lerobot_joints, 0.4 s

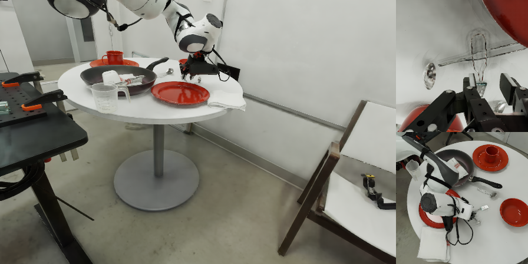R joints -39 87 52 -51 -22 129 -80, 797 -84 33, 24 52 -82, -89 46 3, 36. Camera 29 -756 340, 69 50 -53, 64 -76 11
{"j1.pos": -39.3, "j2.pos": 87.4, "j3.pos": 52.1, "j4.pos": -51.4, "j5.pos": -21.6, "j6.pos": 129.1, "j7.pos": -80.3, "grip.pos": 40}

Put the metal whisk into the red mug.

{"j1.pos": -36.1, "j2.pos": 88.4, "j3.pos": 48.2, "j4.pos": -47.7, "j5.pos": -17.2, "j6.pos": 130.4, "j7.pos": -83.4, "grip.pos": 40}
